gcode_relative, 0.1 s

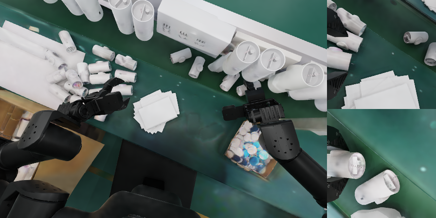R 493 -306 35, 51 -15 -85, 77 52 37, 48. L 350 219 94, 52 -20 -83, -81 -42 -41, 67. Camera 264 29 764, 7 2 -100, 23 -97 0

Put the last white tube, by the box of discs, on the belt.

T1 G91 G1 X1.0 Y0.4 Z-1.6 A0.0 B0.0 C0.0 S5.9
T2 G91 G1 X-0.5 Y-0.2 Z-0.2 A0.5 B0.4 C-0.7 S66.3
